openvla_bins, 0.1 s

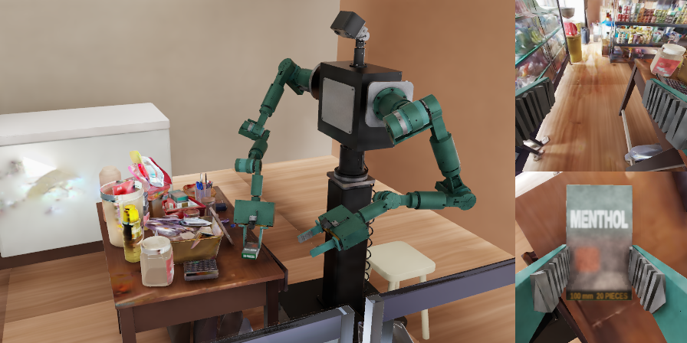R -21 276 1830, -8 99 -6, -98 -7 18, 49. L 151 219 1441, -89 43 -17, -33 -34 88, 80. Camera 948, 0 -94 -34

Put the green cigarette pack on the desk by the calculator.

128 132 130 128 128 128 146 128 128 128 128 128 128 255
